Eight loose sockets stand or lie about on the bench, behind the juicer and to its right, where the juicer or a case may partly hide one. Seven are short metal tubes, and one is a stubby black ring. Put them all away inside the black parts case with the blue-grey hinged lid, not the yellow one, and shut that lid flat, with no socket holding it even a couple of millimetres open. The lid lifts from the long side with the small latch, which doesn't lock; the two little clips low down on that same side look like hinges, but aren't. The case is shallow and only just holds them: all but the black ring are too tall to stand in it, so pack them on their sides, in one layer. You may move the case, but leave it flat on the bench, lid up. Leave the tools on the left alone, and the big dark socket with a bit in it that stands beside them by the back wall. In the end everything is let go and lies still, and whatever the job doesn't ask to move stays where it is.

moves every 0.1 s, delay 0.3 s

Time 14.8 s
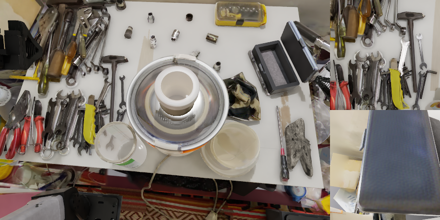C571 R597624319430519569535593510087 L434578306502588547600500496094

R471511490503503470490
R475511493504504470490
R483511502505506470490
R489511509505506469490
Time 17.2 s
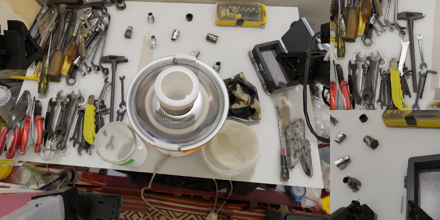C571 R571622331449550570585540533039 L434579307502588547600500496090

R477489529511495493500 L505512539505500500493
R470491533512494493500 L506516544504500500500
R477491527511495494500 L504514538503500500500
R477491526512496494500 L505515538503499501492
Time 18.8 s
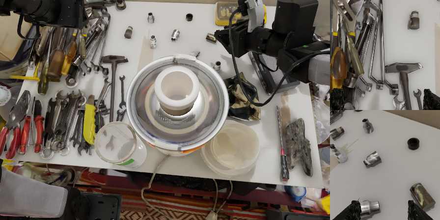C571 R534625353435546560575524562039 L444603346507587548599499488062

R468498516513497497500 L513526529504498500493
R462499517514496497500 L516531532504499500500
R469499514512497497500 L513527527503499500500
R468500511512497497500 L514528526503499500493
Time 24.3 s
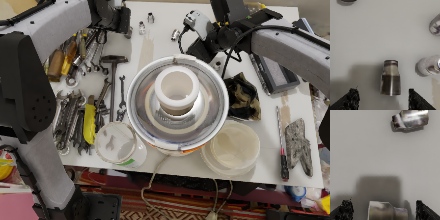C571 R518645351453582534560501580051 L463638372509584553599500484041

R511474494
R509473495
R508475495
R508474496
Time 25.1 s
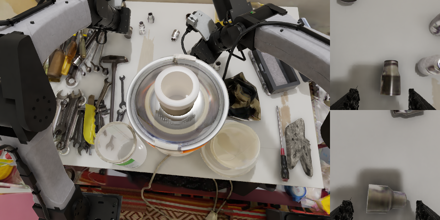C571 R521643349457585531560501580051 L463638372509584553599500484041

R501503499
R500506498
R500505500
R500504500
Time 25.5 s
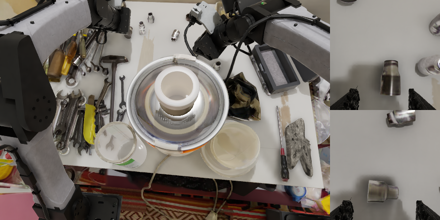C571 R522637349456584533560500580051 L463638372509584553599500484041

R500504500
R500504500
R500504500
R499504500
R500504500
R500504500
R496513501500502500500 L503510500504501499500
R494521502500503500500 L506517501506501498500
R493525503500503501500 L507520501507501498500
R494528504499504501500 L507517505509502498500
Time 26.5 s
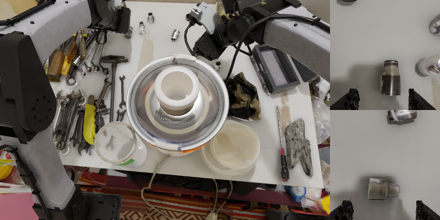C571 R522637349457584533560500580051 L463638372509584553599500484041

R493529504498504501500 L507511510511502498500
R493531503498504500500 L506511510511502498500
R493530501498504500500 L505511508509502498500
R493526500498503500500 L505511506507502499500
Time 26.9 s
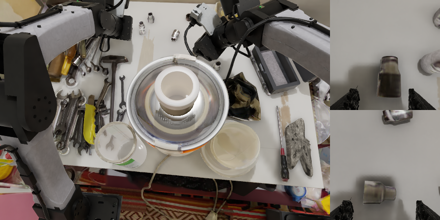C571 R522639351457583535562499579051 L463644371510582556599500484041

R492525499498503501500 L505510505506502499500
R492525499 L504510504505502499500
R492526499 L504512503503502500500
R493525498 L504511501
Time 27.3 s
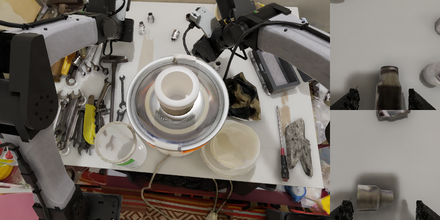C571 R522643352458583536564499577051 L464646374510578562599500484041

R493523497 L503509500
R494520497 L503504500
R494519497 L503502500503502500500
R494519496 L503502500
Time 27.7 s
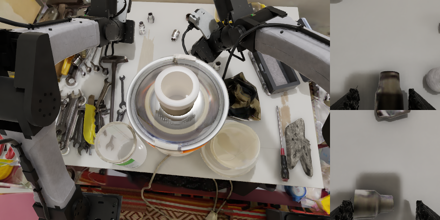C571 R522645352458583537565499576051 L464649375511577563599500484041

R494519496 L503503500
R495517496 L503503498
R497511497 L503503498
R499503500 L503501499
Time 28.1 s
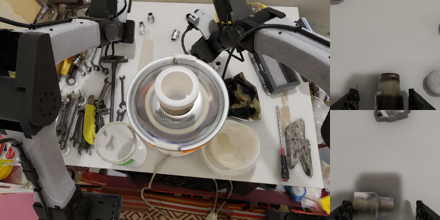C571 R521646352458583537565499576051 L464649375511576564599500483041

R500498502 L502499500
R500497502
R501498501
R501498501
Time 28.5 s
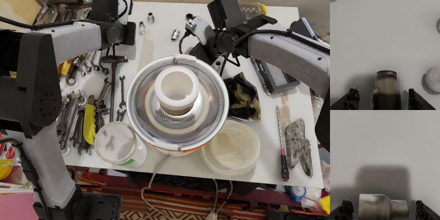C571 R520650351459584535565501576051 L465650375511576564598500482041

R501498501
R501498501
R501498500
R501498501
R501498500
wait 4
R500498500500499500494 L499500499499500500494
R500498500500499500494 L499500500499500500494
R500499500500499500488 L499500500499500500488
R499498500500499500488 L499500500499500500488
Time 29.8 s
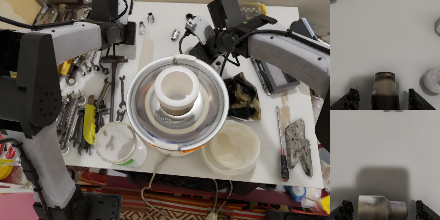C571 R520650351458584535565501576050 L465650375512576564598500482040

R499499500500499500488 L499500500499500500488
R499499500500499499488 L499500500499499500488
R500498500500500499494 L499500500499499500488
R500498500500500499494 L499500500499499500494
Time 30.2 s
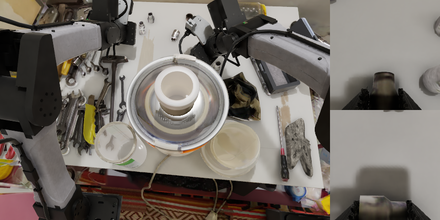C571 R520650351458584535565501576036 L465650375512576564598500481024

R500498500500500500494 L499500500499499500494
R502475502500501500504 L498477494499499500494
R503452503500502500500 L497455489500499500504
R509448505498510500500 L503444482499505501500
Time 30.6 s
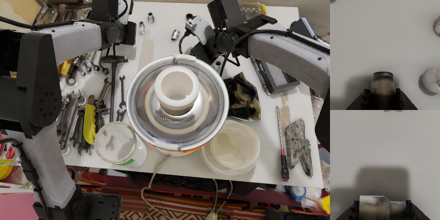C571 R520650351459584535565501576036 L465650375512576564598500481022

R516453503496517501500 L510435481501511502500
R524469499493523500500 L520445485503518502500
R529475498492527501500 L528462487503523502500
R529474502494530501500 L533479485502527503500
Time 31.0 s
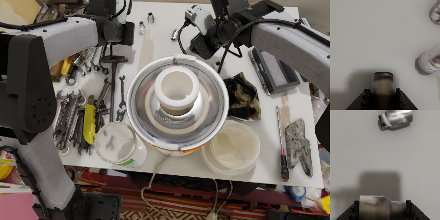C571 R520641353460584536567501574036 L464645370512580559598500480022

R528470505496531502500 L534487484501528503500
R527468506498531503500 L534487485502529502500
R527469506499531503500 L534486486503530501500
R529471505499532502500 L534487486503530500500
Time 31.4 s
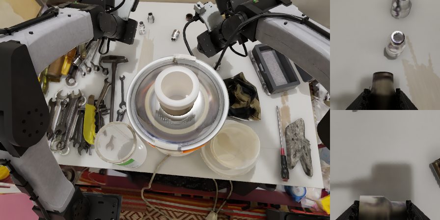C571 R527641352470589534582505558036 L471639365521582553592501461022

R530473505499532502500 L534490484503530500500
R530474504500532501500 L534493482503530499500
R530475503500532501500 L534497480502531498500
R531476502500533501500 L533498478502531497500
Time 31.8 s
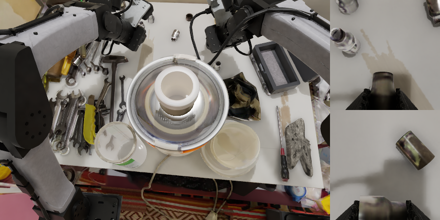C571 R534640353480591536594507534036 L479639359532584544579502439022

R531476502501533501500 L533500478501531497500
R532478501502533500500 L533502476501531496500
R533481500502533499500 L533503474501531495500
R533481499502533499500 L532503472500531494500
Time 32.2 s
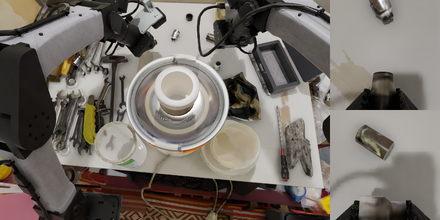C571 R541638353491593536600507507036 L487639353543584533559502420022

R533480499503533499500 L531502471500530493500
R533481499504533498500 L530502471500530492500
R534484497503533497500 L530502469500530491500
R535485496504533496500 L529502467500530489500
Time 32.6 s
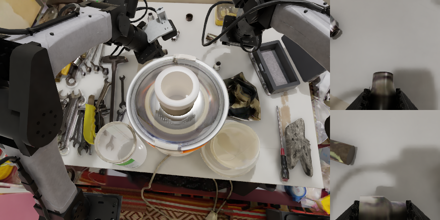C571 R548638353502593536598506479036 L495641346552583519535500406022

R535487495504533496500 L529501466500530488500
R537492494504533495500 L522499474499522490500
R537493493504533495500 L515497482499514492500
R537494493505533494500 L510495490499508494500
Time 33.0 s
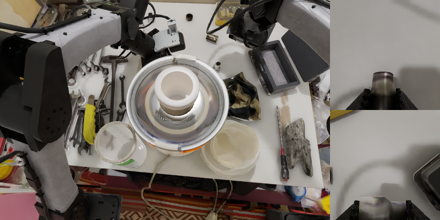C571 R555635354513593536588505454036 L502643339560580505509499400022

R537496492505533493500 L507494493499505495500
R537498491505532492500 L506495494499504495500
R537500491505532491500 L506495494498503496500
R536504490504530491500 L505496495498502497500
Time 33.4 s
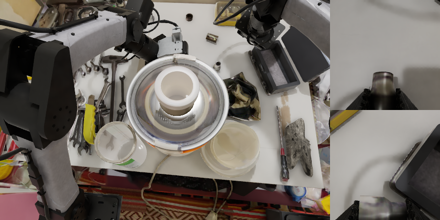C571 R563634353524591534572506431036 L505644335563577497496500400022

R534506490503528491500 L504497497499502498500
R531507489502524491500 L503499498
R525505490501518491500 L501501499
R522503490501515491500 L500502499
